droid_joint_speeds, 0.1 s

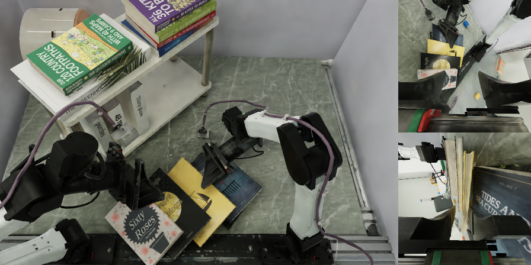R joints 27 112 64 -50 -64 -15, 178 -50 77, -45 78 -43, 30 -32 -90, 33. L joints -50 40 55 -45 15 -30, 91 90 274, 33 -82 -47, -62 -56 55, 85. Camera -180 6 957, 52 -4 -86, -1 -100 4

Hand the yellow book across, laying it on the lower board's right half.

[-0.02, 0.09, 0.02, -0.03, 0.04, -0.08, 0.86, 0.00, 0.00, 0.00, 0.00, 0.00, 0.00, 0.01]
